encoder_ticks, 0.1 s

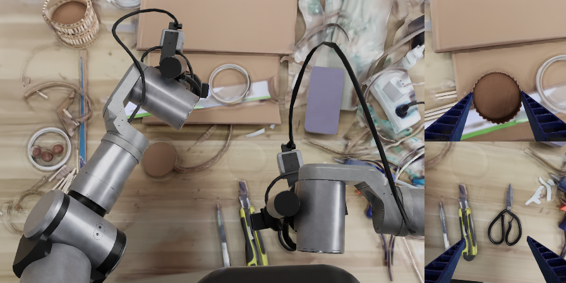R joints -54 -52 66 -127 -52 88 -12, 265 -131 97, 16 2 -99, 13 -99 0, 102. L joints -57 14 -31 -49 25 60 65, 560 81 41, 46 -9 -88, -16 -99 1, 76. Camera 133 25 1136, 26 -1 -97, -4 -100 0
1430,1460,2799,600,1456,3047,1908,102,1396,2203,1699,1496,2333,2733,2790,76

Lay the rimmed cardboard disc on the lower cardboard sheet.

1430,1460,2799,600,1456,3047,1908,103,1378,2203,1676,1529,2347,2715,2784,36
